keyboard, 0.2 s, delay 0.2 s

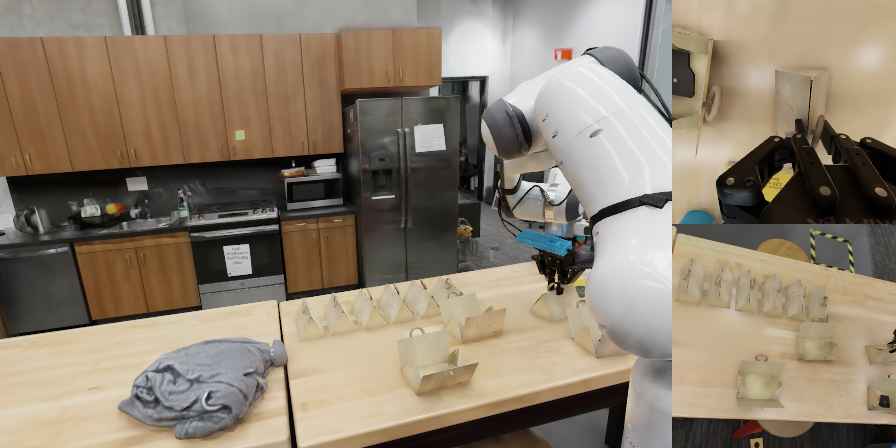R 589 468 922, 0 100 1, -38 -1 92, 24. Camera 539, -2 25 97, 100 7 0

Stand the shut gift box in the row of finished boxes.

> a28 r6 w16 q13 x24
